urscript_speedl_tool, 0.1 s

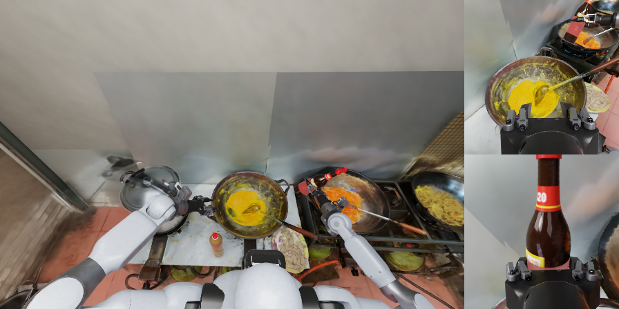R 424 966 678, -10 29 95, 79 60 -10, 70. L -105 872 496, 59 69 43, 61 -2 -79, 55. Camera 1382, -2 73 69, 100 2 0

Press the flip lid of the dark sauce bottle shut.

speedl(in_tool([-0.086, -0.113, -0.016, 0.19, -0.11, -0.54]), a=5) # right
rq_move(173) # right
speedl(in_tool([-0.037, 0.000, 0.000, -0.02, -0.07, -0.06]), a=5) # left
rq_move(96) # left
